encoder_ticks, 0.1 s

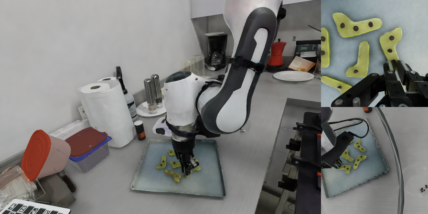R joints 15 37 10 -124 -18 159 -22, 483 261 24, 0 0 -100, -89 45 1, 14. Camera 251 594 488, 60 -66 -45, -77 -62 -13
2223,2468,2165,642,1838,3861,1802,14

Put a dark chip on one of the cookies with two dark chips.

2221,2462,2167,640,1840,3857,1800,20
